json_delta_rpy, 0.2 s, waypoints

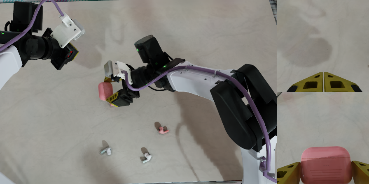R 329 80 78, -11 89 -44, 99 11 -4, 60. L 434 179 144, 45 -42 -79, -77 -63 -10, 0. Camera -10 -6 795, 42 -1 -91, -4 -100 -1

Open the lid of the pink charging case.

{"right": {"position": {"x": 31.9, "y": -3.0, "z": 11.2}, "rotation": {"roll": 10.1, "pitch": 0.4, "yaw": 5.7}, "grip": 0.50}, "left": {"position": {"x": -3.1, "y": -21.4, "z": 9.3}, "rotation": {"roll": -1.0, "pitch": 4.4, "yaw": -10.3}}}
